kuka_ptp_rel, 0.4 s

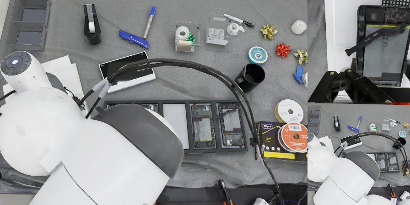R joints 57 43 -11 -107 15 148 106, 436 454 34, -1 1 -100, 95 32 0, 76. Camera 154 182 899, 35 -7 -93, -1 -100 7

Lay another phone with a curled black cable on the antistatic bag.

PTP_REL {A1 -0.02, A2 1.34, A3 0.13, A4 0.46, A5 0.22, A6 0.97, A7 0.26}
GRIP(36.2)
